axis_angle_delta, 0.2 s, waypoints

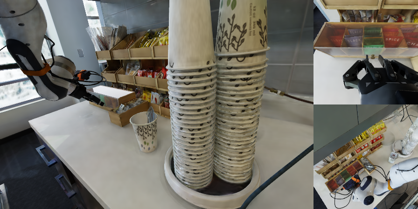R 568 285 47, 67 3 -74, 2 -100 -2, 44. Camera 209 -508 331, 66 65 -38, 66 -74 -11

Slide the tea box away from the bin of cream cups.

position: 0.2 0.1 -0.2; rotation: -0.44 -0.33 -0.84 1.2; gripper: 0.5
